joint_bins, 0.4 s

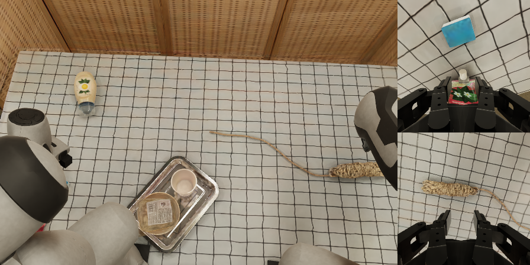R joints -18 -27 -3 -156 -2 129 101, 346 -382 220, 0 0 -100, -25 97 0, 35. L joints 48 -10 -1 -171 44 145 -11, 141 480 64, -38 19 -91, -45 -89 0, 36. Camera -5 20 1025, 38 4 -92, 12 -99 0

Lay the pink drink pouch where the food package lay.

128 128 128 128 128 128 128 104 139 156 136 135 166 144 99 107
